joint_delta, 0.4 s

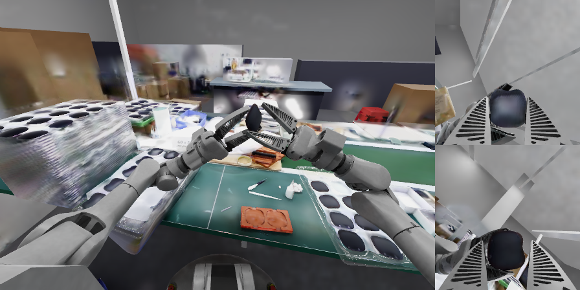R joints -83 -37 -4 -94 37 42 56, 242 -95 424, 32 87 38, 65 -49 58, 91. L joints 55 21 27 -68 -93 59 -61, 253 -77 419, 6 -81 58, -30 54 78, 74. Base. Camera -236 24 613, 87 0 -50, 0 -100 0

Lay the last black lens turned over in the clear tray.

R508497490506501505501471 L500500500500500497500488 B500500500
